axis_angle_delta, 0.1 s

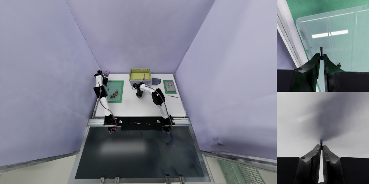R 313 -3 30, 14 -7 -99, -34 -94 2, 6. L 511 477 33, 31 -3 -95, -14 -99 -1, 6. Camera -169 17 954, 52 -1 -85, -1 -100 1

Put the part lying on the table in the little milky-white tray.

right position: 0.0 0.0 0.5; rotation: 0.76 -0.65 -0.01 0.3; gripper: 0.0
left position: 0.1 -0.3 0.8; rotation: -0.68 -0.74 0.02 1.5; gripper: 0.1
